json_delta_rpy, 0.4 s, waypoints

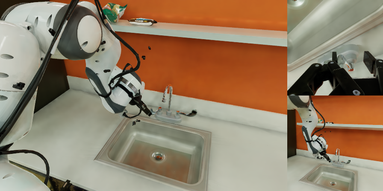R 669 -81 194, 41 -39 -83, 67 74 -2, 50. Camera -86 -334 786, 80 29 -53, 34 -94 0

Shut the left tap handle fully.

{"arm": {"position": {"x": 53.5, "y": 33.7, "z": -3.6}, "rotation": {"roll": 10.5, "pitch": -7.7, "yaw": -22.5}}}
